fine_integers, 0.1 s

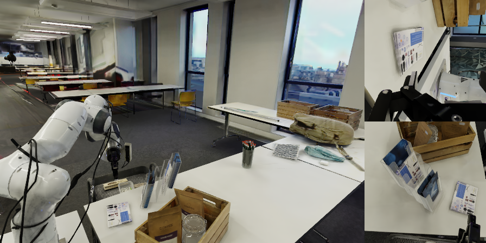R 357 309 140, -24 -89 -38, -12 -36 93, 87. Camera 31 -725 715, 56 78 -26, 82 -58 3
35653,30936,13986,19393,-2812,-1625,8729

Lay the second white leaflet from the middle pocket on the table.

35552,31104,13669,19437,-2765,-1866,8780
